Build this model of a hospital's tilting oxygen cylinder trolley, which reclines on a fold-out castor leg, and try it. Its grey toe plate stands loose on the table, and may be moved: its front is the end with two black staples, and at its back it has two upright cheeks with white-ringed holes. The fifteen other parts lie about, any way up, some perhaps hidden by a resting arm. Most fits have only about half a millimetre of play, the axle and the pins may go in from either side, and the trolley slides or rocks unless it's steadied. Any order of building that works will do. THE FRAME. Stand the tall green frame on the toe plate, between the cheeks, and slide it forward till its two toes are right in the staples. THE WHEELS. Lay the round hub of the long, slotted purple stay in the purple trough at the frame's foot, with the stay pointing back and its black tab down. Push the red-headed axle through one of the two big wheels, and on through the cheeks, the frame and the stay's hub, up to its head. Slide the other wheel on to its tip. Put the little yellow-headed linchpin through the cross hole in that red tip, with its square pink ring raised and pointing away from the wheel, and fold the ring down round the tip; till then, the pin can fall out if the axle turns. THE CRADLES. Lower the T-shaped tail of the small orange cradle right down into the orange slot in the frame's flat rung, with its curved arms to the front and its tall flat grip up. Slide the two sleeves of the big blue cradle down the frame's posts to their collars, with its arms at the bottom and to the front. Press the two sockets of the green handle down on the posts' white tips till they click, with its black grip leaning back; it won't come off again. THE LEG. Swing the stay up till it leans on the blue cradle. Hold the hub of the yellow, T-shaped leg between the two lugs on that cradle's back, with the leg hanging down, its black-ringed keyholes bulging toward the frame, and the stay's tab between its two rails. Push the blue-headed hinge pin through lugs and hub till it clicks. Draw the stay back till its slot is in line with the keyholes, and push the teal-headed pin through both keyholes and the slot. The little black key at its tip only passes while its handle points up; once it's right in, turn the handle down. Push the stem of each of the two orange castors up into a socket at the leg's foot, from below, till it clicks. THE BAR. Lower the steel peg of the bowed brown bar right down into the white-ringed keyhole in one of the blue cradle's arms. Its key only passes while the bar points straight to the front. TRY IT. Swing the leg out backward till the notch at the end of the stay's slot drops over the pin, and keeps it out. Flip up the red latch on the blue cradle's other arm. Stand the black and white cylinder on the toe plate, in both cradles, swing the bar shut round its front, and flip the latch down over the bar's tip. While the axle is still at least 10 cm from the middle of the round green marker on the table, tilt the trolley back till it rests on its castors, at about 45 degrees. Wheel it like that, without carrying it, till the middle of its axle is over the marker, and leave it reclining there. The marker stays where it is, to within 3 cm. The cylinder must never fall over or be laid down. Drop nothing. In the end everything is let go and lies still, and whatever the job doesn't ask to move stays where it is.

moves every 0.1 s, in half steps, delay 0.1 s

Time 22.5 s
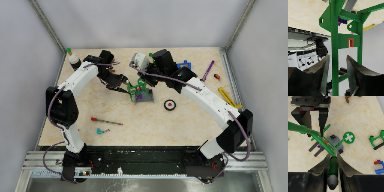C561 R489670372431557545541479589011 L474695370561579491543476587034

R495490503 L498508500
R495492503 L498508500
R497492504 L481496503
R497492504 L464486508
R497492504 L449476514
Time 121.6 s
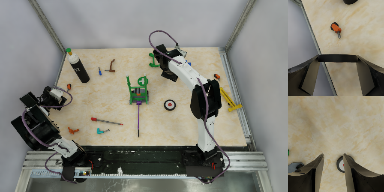C561 R530706396535584541583492445036 L367718379521544587576548457070

L576504494496524497490
L597506492496532497490
L593510489495528495490
L598522482491530492490
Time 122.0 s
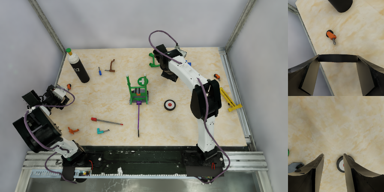C561 R530706396535584541583492445036 L374715380528544585571550451070

L603532477489530490490
L616534475488534490490
L620532471488536490490
L618528471489536490490
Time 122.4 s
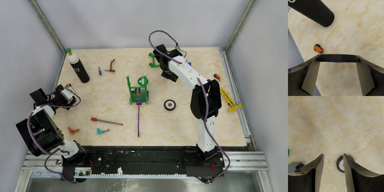C561 R530706396535584541583492445036 L387716379541545579564548440070

L616526471489534490490
L587528474489526490490
L585526474489526492490
L588526472489526492490
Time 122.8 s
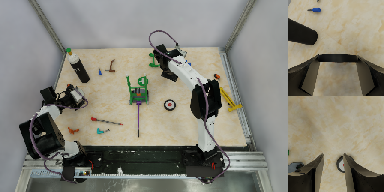C561 R530706396535584541583492445036 L402717378553546571554546430070

L604526471487530492490
L586524472489524492490
L580526471489524492490
L582528471487524494490
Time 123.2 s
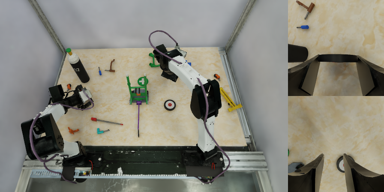C561 R530706396535584541583492445036 L414717377563547562544544422070

L600528470485530493490
L611530468485534493490
L605530469483530493490
L598532472483528493490
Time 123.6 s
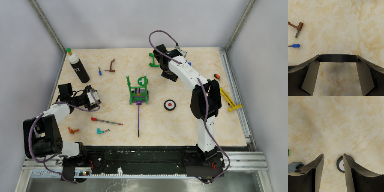C561 R530706396535584541583492445036 L429718375573547549530543415070

L569530477483518493490
L568526483485518495490
L571520490488520496490
L589518491488526496490
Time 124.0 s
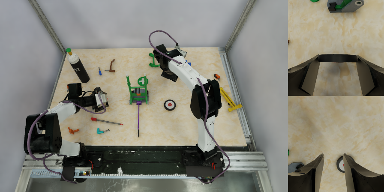C561 R530706396535584541583492445036 L439720371579548538521538410070

L570514495490518496490
L565516499492516497490
L563518500494512497490
L569522501494514497490
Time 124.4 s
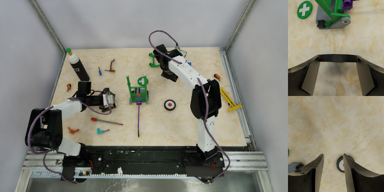C561 R530706396535584541583492445036 L452722369584547526509535407070

L555520501494510497490
L539520507496504499490
L533520510496502499490
L535522508
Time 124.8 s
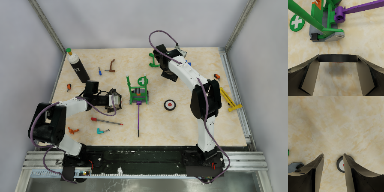C561 R530706396535584541583492445036 L459723368586547520503534406070

L534522506
L525520506498500502490
L521520508
L519522505
